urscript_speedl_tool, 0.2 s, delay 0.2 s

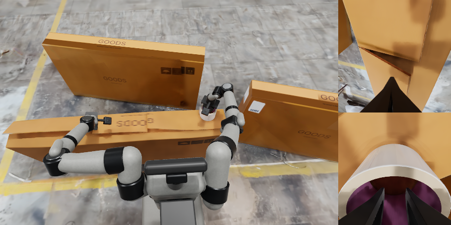R 249 1137 698, -1 100 -9, -89 3 45, 26. L -464 1088 574, -25 93 27, 4 29 -96, 0. Camera 1924, 0 86 51, 100 1 0

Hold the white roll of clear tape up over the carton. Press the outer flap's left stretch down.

speedl(in_tool([0.000, 0.000, 0.000, 0.00, 0.00, 0.00]), a=5) # right
rq_move(183) # right
speedl(in_tool([-0.079, 0.006, 0.017, 0.00, -0.02, -0.01]), a=5) # left
rq_move(255) # left
